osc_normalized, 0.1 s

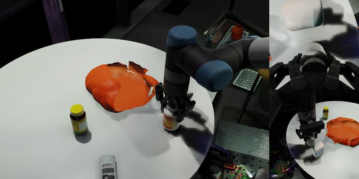R 389 -56 64, 0 0 -100, -98 18 0, 53. Camera 156 560 736, 39 -64 -66, -85 -52 0

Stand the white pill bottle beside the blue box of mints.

[0.001, 0.000, -0.006, 0.000, 0.000, 0.000, 0.70]
